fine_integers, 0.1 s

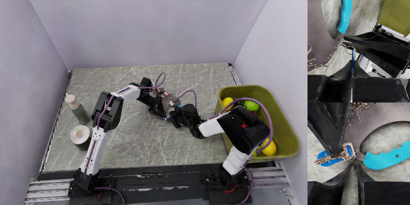R 327 -93 25, 65 54 -54, 63 -78 -1, 8. L 339 -55 53, -33 -82 -46, -5 -47 88, 4. Camera -141 19 881, 57 -2 -82, -6 -100 -2
32662,-9272,2529,-23552,-8269,-12824,793,33863,-5529,5349,20517,-2573,-3113,391

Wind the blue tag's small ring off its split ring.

33254,-8784,2685,-23405,-8249,-13038,0,33908,-5462,5129,20524,-2509,-3102,0
